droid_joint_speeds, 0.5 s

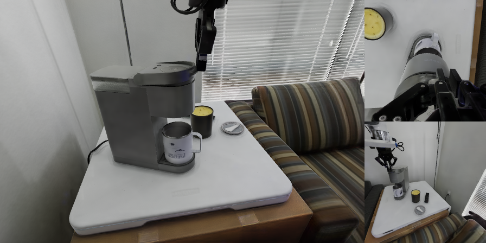R joints -1 19 15 -105 -2 128 -38, 633 144 319, 6 5 -100, -77 64 -1, 14. Camera 325 479 434, 65 -57 -51, -67 -74 -4

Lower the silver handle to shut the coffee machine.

[0.00, -0.04, 0.01, 0.03, 0.01, -0.08, 0.00, 0.83]
